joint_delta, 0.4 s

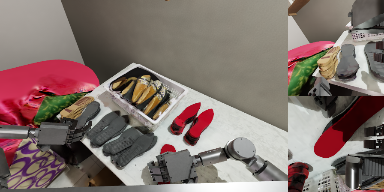R joints -100 79 -128 108 75 -61 68, 256 -112 41, 35 4 -94, -25 -96 -14, 85, tips -59 -45 147, -84 -142 146, -60 -161 144, -6 -90 64. L joints -93 -74 -129 89 -73 -118 -11, 450 389 118, 81 33 -48, 33 -94 -9, 129, tips -61 47 147, -95 192 126, -73 218 119, -11 105 32. Torso joints 15. Base. Camera 58 -2 734, 69 -1 -72, -2 -100 -1

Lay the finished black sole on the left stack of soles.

R503506500474502502479490t500494498i504507498m506510498 L500500500500500500500501t500500500m500500500r500500500 B500500500
